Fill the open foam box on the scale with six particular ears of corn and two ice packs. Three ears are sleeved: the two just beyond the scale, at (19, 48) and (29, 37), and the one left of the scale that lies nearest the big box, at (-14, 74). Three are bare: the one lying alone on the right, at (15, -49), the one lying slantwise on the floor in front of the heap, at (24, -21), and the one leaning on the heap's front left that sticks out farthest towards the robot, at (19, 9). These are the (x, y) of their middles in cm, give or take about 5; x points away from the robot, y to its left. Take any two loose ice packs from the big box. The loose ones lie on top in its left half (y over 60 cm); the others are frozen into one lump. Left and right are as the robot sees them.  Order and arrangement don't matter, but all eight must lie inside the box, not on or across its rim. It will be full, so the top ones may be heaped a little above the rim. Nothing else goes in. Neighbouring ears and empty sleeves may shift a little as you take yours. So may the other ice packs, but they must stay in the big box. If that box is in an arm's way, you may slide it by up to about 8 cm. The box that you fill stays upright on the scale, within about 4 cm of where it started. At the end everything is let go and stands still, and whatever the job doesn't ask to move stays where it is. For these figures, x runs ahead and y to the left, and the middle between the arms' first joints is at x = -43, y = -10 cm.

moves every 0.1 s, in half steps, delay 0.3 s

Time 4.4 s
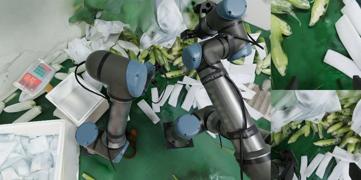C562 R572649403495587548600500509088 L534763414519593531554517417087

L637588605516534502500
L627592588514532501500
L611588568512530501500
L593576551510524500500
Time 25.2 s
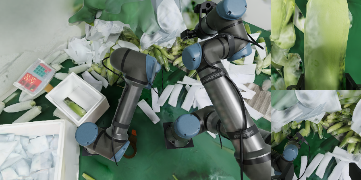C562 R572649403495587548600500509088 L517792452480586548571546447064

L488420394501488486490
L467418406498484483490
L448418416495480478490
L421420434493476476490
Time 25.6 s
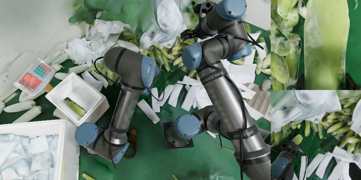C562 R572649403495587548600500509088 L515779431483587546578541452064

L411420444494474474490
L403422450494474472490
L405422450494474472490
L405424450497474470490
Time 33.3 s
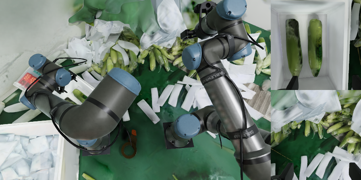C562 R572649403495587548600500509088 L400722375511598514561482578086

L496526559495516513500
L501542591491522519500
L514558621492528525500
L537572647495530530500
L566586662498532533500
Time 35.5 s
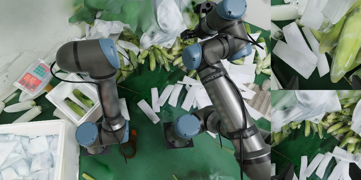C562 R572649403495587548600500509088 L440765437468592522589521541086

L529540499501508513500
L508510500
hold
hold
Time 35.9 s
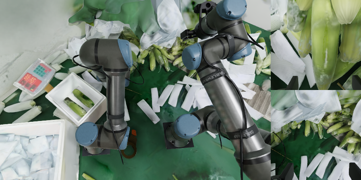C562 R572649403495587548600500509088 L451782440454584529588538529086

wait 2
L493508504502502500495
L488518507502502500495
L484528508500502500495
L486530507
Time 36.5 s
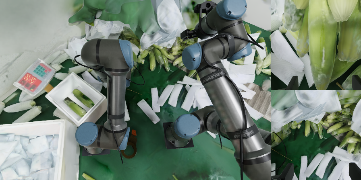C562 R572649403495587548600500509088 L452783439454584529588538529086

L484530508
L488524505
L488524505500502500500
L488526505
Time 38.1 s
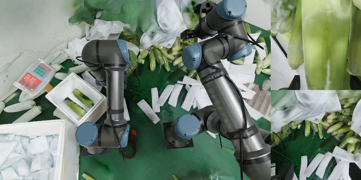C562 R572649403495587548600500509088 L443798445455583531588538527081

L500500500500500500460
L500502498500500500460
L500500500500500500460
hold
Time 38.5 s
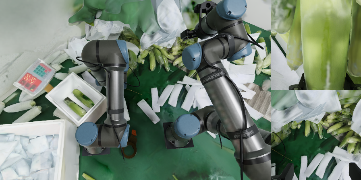C562 R572649403495587548600500509088 L443799445455584531589538527059

hold
hold
hold
L508474473495498505490
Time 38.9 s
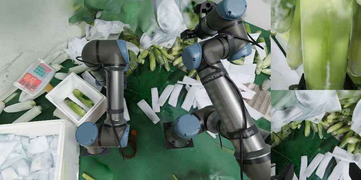C562 R572649403495587548600500509088 L443799445455584531588538527059

L515448446491496510490
L526414424487496511490
L532402425486498507490
L524390428488496497490
L511386431490494491490
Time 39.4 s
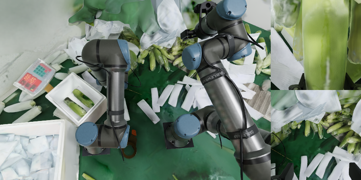C562 R572649403495587548600500509088 L445794439451583527587542526059

L488386429494488484490
L478388429496486483490
L468390427499484479490
L470390429499484479490
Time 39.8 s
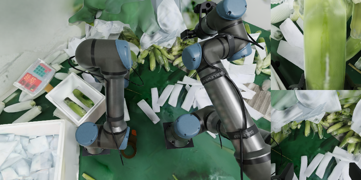C562 R572649403495587548600500509088 L448774426452586519587543526059

L470390429501484480490
L470392429500484482490
L470392427501484480490
L470392429501484480490
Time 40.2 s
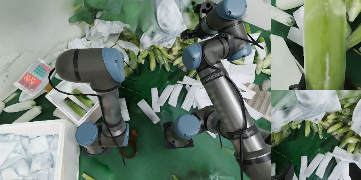C562 R572649403495587548600500509088 L443754413462592513589532534059

L474406438502486482490
L477422449503488486490
L488458472502494492490
L495482486
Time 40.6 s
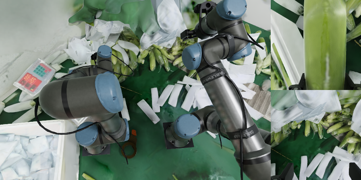C562 R572649403495587548600500509088 L438735400473596510588521543059

hold
hold
hold
hold
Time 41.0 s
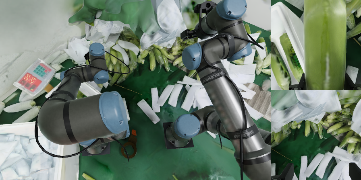C562 R572649403495587548600500509088 L435727395477597511587516546059

L493502494498498500490
L472506481497492497490
L446510458496484493490
L423516436495478488490
L414520420495472485490
L415524408496470483490
L424524404498468483490
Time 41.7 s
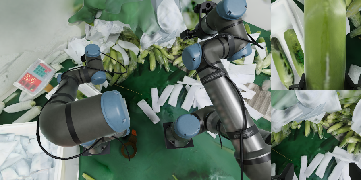C562 R572649403495587548600500509088 L429728390479597507585515551059

L437526405498468483490
L449526414500468484490
L464524426504472484490
L476518445505478489490
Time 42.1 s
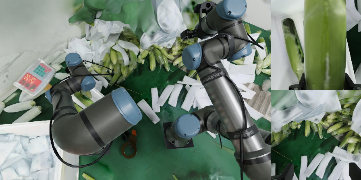C562 R572649403495587548600500509088 L415733374488599502575508566059

L488512466504488493490
L495506486500494498490
L499502496
hold
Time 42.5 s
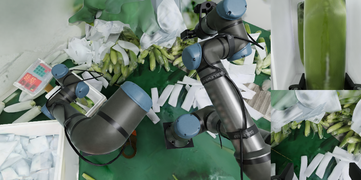C562 R572649403495587548600500509088 L408736361497600502563500578059

hold
hold
L500506502
L492520506
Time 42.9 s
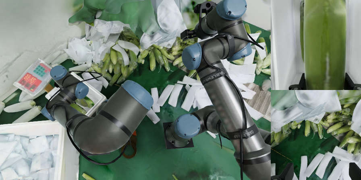C562 R572649403495587548600500509088 L408737360497600502562500579059

L485540513
L480558516
L478572515
L480582514
L485588511
L492586506
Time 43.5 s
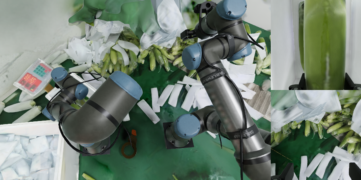C562 R572649403495587548600500509088 L405743362497600502562500579059

L500578502
L504566501
L504550499
L502532499
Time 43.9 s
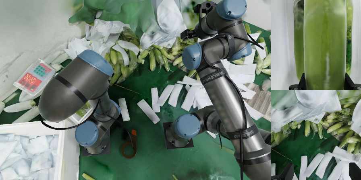C562 R572649403495587548600500509088 L402760364497600502562500579059

L502514499
L500504498
hold
hold
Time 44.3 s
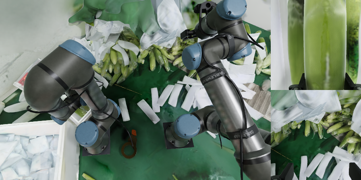C562 R572649403495587548600500509088 L403768364497600502562500579059

hold
L500508502
L500516500
L500514500500500500514
L502506499500500500513
L500498500500500500513
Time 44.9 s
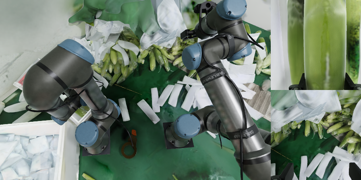C562 R572649403495587548600500509088 L403769364497600502562500579059

L500498500500500500509
L500464500
L500430500
L497394503
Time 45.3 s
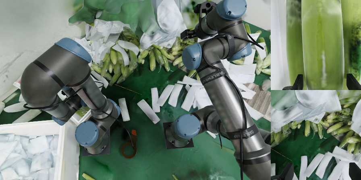C562 R572649403495587548600500509088 L403770364497600502562500579072

L497388503500500500500
L492382506499500498508
L492382506499500498508
L492380508499500498512
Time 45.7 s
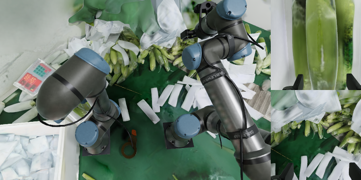C562 R572649403495587548600500509088 L403757364497600502562500579072

L494380509500500500505
L494394509500500500508
L494408507
L495448503
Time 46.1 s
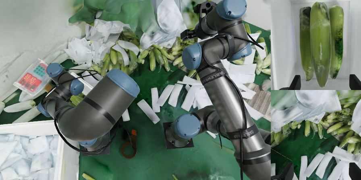C562 R572649403495587548600500509088 L402736365499600501562500579082

L498476501
hold
hold
L497500503
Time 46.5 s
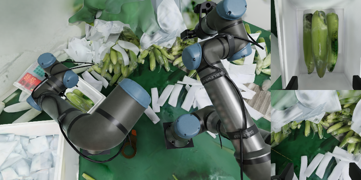C562 R572649403495587548600500509088 L401722366498600501562500579087

L486494517498496500500
L466488537496490501500
L449484560493482502500
L436490579493478504500
L427496600492474506500
L420508621492472506500
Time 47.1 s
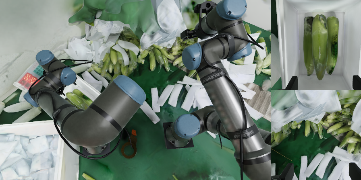C562 R572649403495587548600500509088 L397720370498600499559502581087

L419524639492468508500
L423544656493466511500
L433566667493464513500
L444584672495466513500
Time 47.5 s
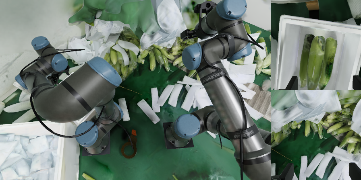C562 R572649403495587548600500509088 L384720389495600494544508589087

L459604669494466515500
L475616663496468516500
L490626652496470516500
L502624636499472514500
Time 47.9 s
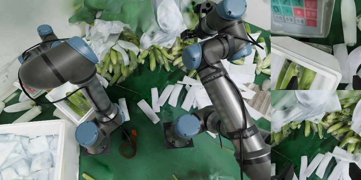C562 R572649403495587548600500509088 L372733419489599488523514596087

L512618614499476512500
L515602590500480510500
L515582565500486508500
L511552540501492504500
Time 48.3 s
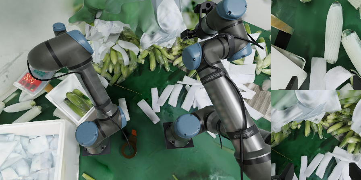C562 R572649403495587548600500509088 L370754445482597484503517599087

L506524518
L501506504
hold
hold
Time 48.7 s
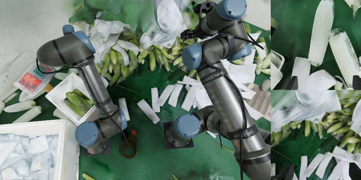C562 R572649403495587548600500509088 L372768456480596482494517598087

hold
L495514511500496502500
L483548537498484508500
L472592563499472514500
L467624576500464518500
L473626568500466518500
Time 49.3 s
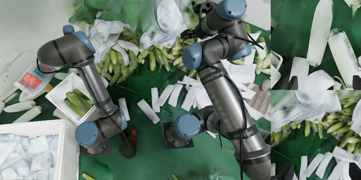C562 R572649403495587548600500509088 L372769457480596483493516598087

L483594545501476515500
L493546519500490508500
L499512504
hold
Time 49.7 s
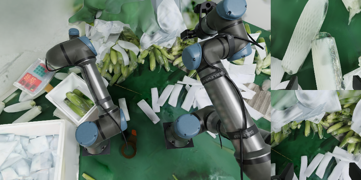C562 R572649403495587548600500509088 L366790470473594477471515594087

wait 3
L497510497500498500500
L493522494500496500500
L492532492
L490532491500494500500
L490532491
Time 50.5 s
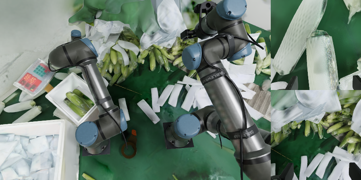C562 R572649403495587548600500509088 L366794471472593476468514594087

L492526492500494498500
L492524492
L492526492500496500500
L490532489500496500500
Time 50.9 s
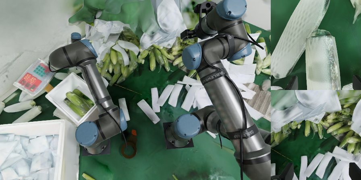C562 R572649403495587548600500509088 L364800470472593475465514593087

L490534489500494500500
L493522494
L495518495
L495516495
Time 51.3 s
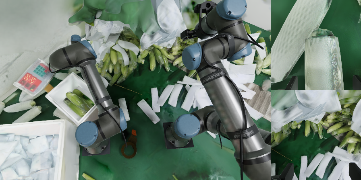C562 R572649403495587548600500509088 L363805468473593475463514592087

L494520492
L494522492
L494522492
L494522492
